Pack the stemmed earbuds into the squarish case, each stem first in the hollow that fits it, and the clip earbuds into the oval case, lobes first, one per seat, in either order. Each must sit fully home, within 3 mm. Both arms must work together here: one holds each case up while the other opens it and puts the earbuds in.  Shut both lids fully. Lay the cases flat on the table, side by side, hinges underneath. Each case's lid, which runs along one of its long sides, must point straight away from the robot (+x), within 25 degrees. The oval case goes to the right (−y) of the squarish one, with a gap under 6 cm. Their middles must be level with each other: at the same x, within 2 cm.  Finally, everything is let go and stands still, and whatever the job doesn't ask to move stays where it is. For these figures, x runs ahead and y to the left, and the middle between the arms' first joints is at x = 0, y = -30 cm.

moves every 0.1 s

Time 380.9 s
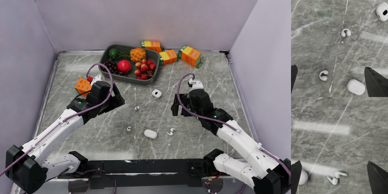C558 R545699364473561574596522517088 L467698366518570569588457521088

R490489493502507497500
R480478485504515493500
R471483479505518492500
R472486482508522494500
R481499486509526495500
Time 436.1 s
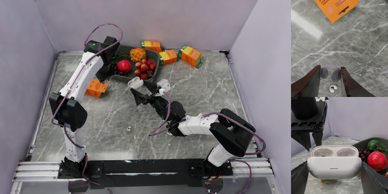C558 R492672376438464570571510569068 L451687392469589534578503563027

R470510510504505499490 L467465505512497508500
R471510509503506499490 L466465503513496509500
R471507509504506499490 L466468500513495511500
R463506511504506500490 L462468499513494513500
R470510508503505499490 L467474500511495511500
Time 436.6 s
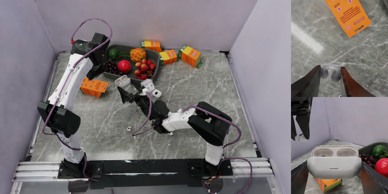C558 R478675380440462570574508567068 L440676389460581542575503567027

R470513507502505497490 L472476503512494511500
R469513507502505497490 L476482504512494512500
R461511508503505498490 L478484505512493513500
R468513506502504497490 L483486507512494510500
R467517505502505496490 L489486511511495507500
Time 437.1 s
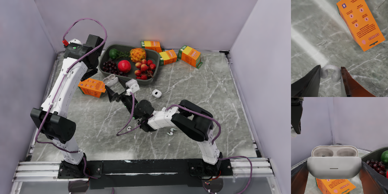C558 R464677382442459570575506566068 L432672385449573544570507571027

R466517505502505496490 L493489513510497504500
R459516507502505496490 L496491514508497503500
R466519504501504495490 L498493514508498502500
R467526503500505493490 L499493513507498502500
R466530504501506492490 L499494511507498501500
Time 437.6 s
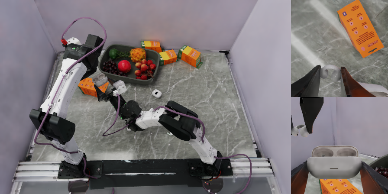C558 R451678384445455570577505564068 L431670387446570547569505572027

R462531505501507492490 L499496508505499501500
R467533503501506491490 L500498505
R479531501499505491490 L500499502
R490525501499504492490 L500501500
R497518502499503494490 L501510499
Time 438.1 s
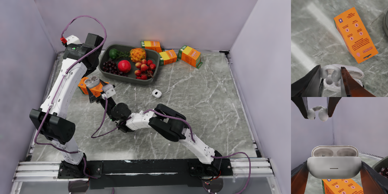C558 R442683385446455571579502561068 L430669389445567549568503573027

R498515501499503495490 L501516498
R498516501499502495490 L501519498
R497516501499502495490 L501514500
R497516500499502495490 L502508501
R497516500499502495490 L501506501
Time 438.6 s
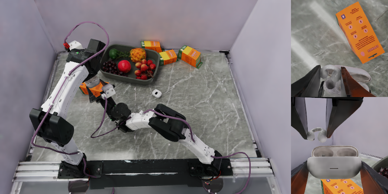C558 R442684385446456572580501560068 L430676389444568548568505573027

R498515500499502495490 L501506501
R498511499499501496490 L501507501
R498506498 L501507501
R499502498 L501505500
L501502500
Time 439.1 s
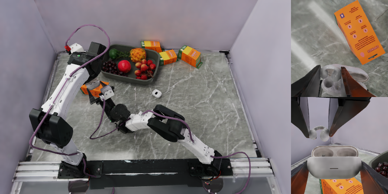C558 R441687385446458573581498559068 L430680389444568548568504573027

hold
L500498499
L500499498
L500499498
L500499498
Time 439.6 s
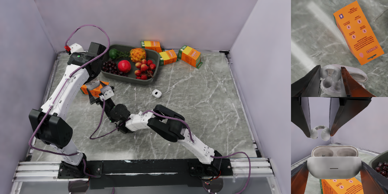C558 R441687385446458573581498559068 L430679389445567549568503573027

hold
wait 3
L503506498499500499500
L506510497
L506510497498500498500
L508510497
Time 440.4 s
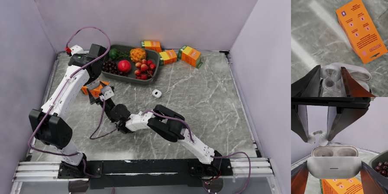C558 R441687385445459573581498559068 L431681388444568548568505573027

L509508498500500497500
L509510497500500497500
R500498500 L509509498500500497500
R500498500 L509507498501500497500
R500498500 L509506498501500497500
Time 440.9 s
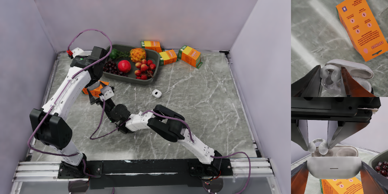C558 R441688385445459573581498559068 L432684387445569546568505573027

R500498500 L509505498501500497500
R500498500 L507504499501500497500
R500498500 L506503500
R500498500 L506502500
R500498500 L506501500
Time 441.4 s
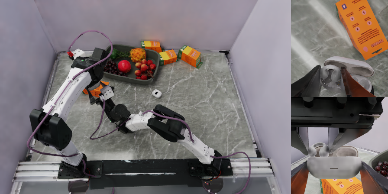C558 R441688385445459573581498559068 L432685386445569547568504574027

L506501500
L505501500
L504501500
L502501500
hold
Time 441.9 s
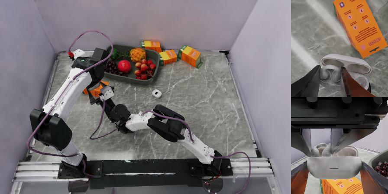C558 R441688385445459573581498559068 L434685386446570547568503574027

R500498500
hold
hold
hold
hold
L500500500500500501514
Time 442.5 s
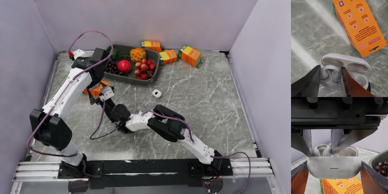C558 R441688385445459573581498559068 L434685386446570547568502573027

L500500500500500501505
hold
L499500500500500500495
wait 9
L499492502
L498483505
